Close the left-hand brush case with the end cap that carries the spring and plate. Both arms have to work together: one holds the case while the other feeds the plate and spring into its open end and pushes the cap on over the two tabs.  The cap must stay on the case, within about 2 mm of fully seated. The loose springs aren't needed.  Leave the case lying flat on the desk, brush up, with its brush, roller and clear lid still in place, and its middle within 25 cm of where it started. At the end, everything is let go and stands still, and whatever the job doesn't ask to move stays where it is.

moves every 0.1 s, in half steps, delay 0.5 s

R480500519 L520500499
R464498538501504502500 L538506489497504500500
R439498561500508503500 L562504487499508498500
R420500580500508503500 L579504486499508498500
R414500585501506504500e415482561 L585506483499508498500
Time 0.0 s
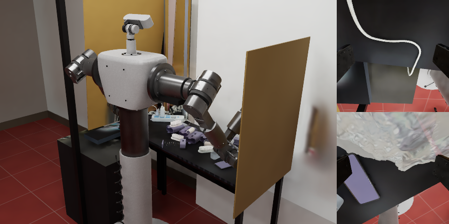C520 R605701627503600499511499401094e562680600 L450701777496600498576502435094e412673740

R414498585501506504500e417478556 L585504483500508500500
R413498586501508504500 L585504483500508500495
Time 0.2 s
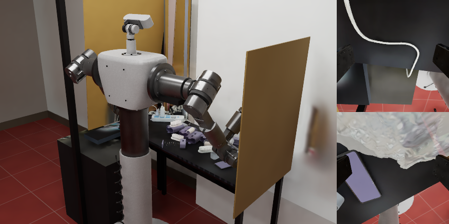C520 R601702631502600499510499401094e559680602 L454701777496600498575502434094e414672740

R412498584501508504500 L585506483499510498495
R410498586501506504500 L587506482499510498500e541468505
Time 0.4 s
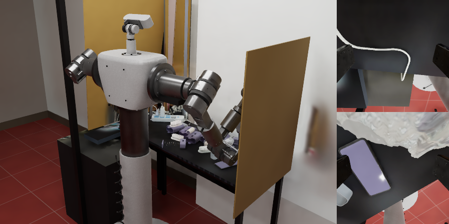C520 R591702639501600499507499400094e552679607 L463701776497600499573501432094e419670740

R414500585500506503500e452478527 L588506484499508498500e542462507
R414498585501506502495e467480523 L587510485499508498500
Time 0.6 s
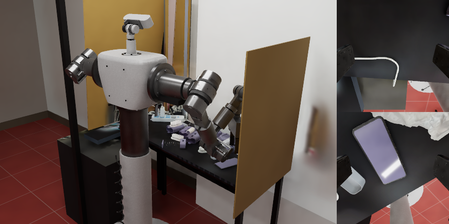C520 R581702648499600499505499400094e543677613 L472701775497600500572502430094e425667739

R414498585503506503495 L582512483497508500500
R414500585501506504500 L577516483497508500500
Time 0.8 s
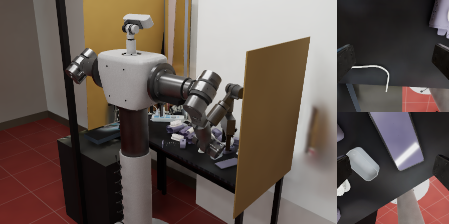C520 R571702657497600499502499400094e534674618 L482701774498600500570501428091e430664739

R414500585500506503500e518484521 L571518485500508500500
R416506586500506503500e531484524 L548516486e519470510
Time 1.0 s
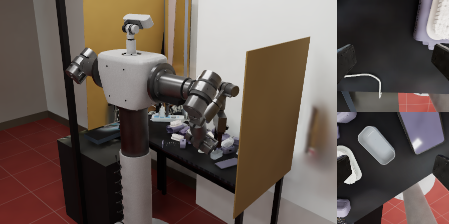C520 R561702666495600499499499400094e528672621 L492701773499600501568501426090e435660740

R417508588503506503500 L529512488e504478517
R424520577501504504500 L512508493
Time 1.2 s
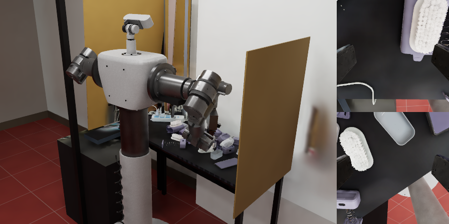C520 R551702674494600500497499400090e524669623 L501702772500600501566501425090e440655739

R433530569500504503500e529478525 L498508494
R457524549 L496508493
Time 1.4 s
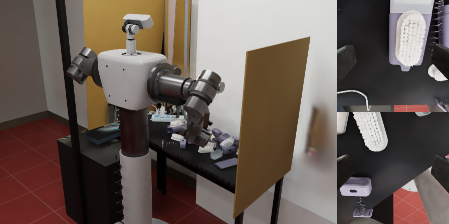C520 R540702683492600500495499400090e524667626 L509703771500600501564501423090e444651739

R480514532503502500500 L496508493
R494508518 L496508493e490498513
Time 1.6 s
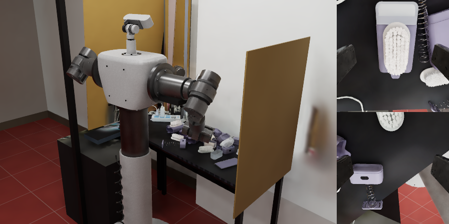C520 R531704692491600500492499400090e526665629 L514703770501600502563501422090e446648740

R504502507 L496508493e490498513
R507498505 L497504497
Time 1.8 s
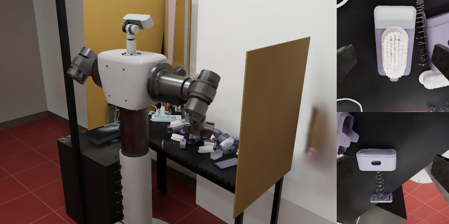C520 R522707700489599500491499400090e528663631 L514703770501600502563501422090e446648741

R508498504
R507498505
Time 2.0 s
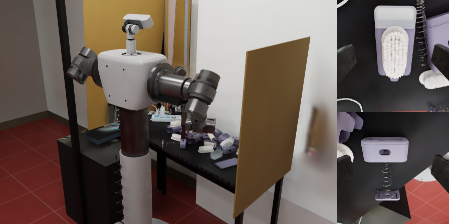C520 R520709703489599500491499400090e529662632 L514703770501600502563501422090e445647741

R507500505
R505500503
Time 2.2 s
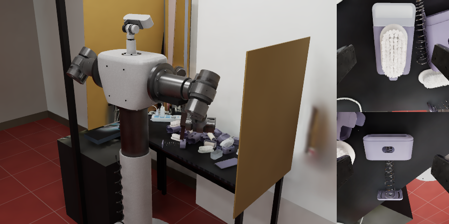C520 R519710703488599500491499400090e529662632 L514704769500600501563501422090e445647742

R504500502
hold
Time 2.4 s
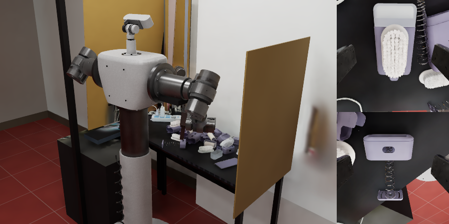C520 R519710703489599500491499400090e529662632 L514704770500600501563501422090e445647742

hold
R504514502 L497518500
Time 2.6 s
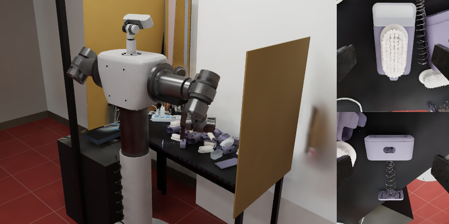C520 R519709703489599501490500400090e529661633 L514704769500600501563501422090e445647742

R508530504 L497536497
R507540502 L497552497
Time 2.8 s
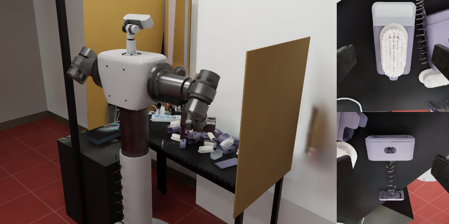C520 R519709704489599501490500400090e529661633 L514704769500600501563501422090e445647742

R506544501e525512492 L496560498
R502538499e529510491 L497550500e484512506
R500532497 L500538500e488504510
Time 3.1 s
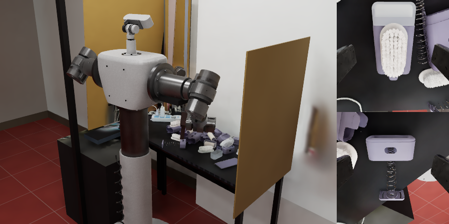C520 R520710704489599501490500401090e529662632 L514705769501600501563500422090e444648742

R503526500 L499532498
R501522502 L499526498
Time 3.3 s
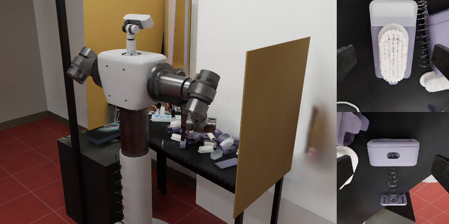C520 R521714705489599501490500401090e531663632 L514710769501600501563500422090e443650741

R502516499 L500518500
R500508500e521500500 L500510500
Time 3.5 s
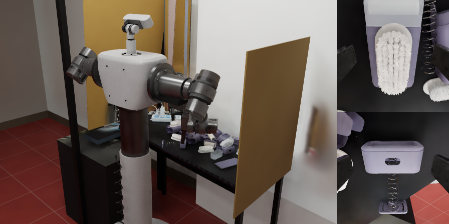C520 R521719704489599500490499401090e532664631 L513717769500600501563500422090e442651741

R500504500500498500460e523498502 L500504500500500500460e493498511
R502500499500498500460 L500502500500500500460e493496511
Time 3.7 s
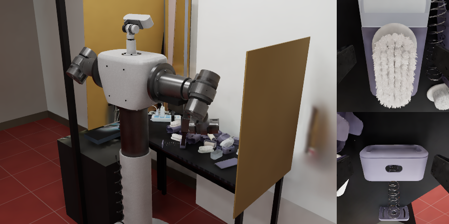C520 R521721705489599501490500401090e533665630 L514719769501600501563500422090e441652742

R500500500500500500460 L500500500500500500460
R500500500500500500460 L500500500500500500460
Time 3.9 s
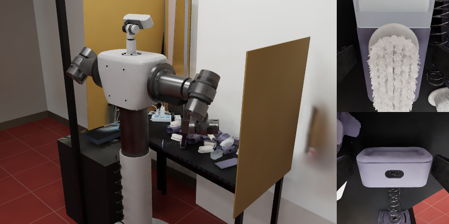C520 R521723705489599501490500401090e534665630 L514722769500600501563500422090e441652742

R500500500500500500460 L500500500500500500460
hold
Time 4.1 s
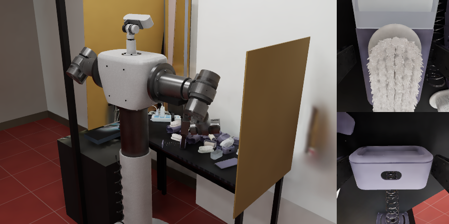C520 R520724704488599500490499400075e535665629 L514722769500600501563500422075e441652742

hold
hold
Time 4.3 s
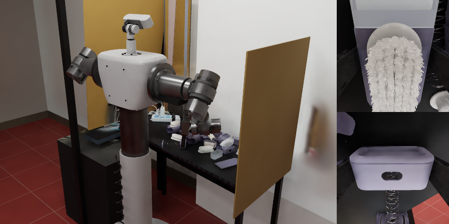C520 R520724704489599501491499400074e536665629 L514722769500600501563500422075e441652743

hold
R503490495501500507490 L492482499
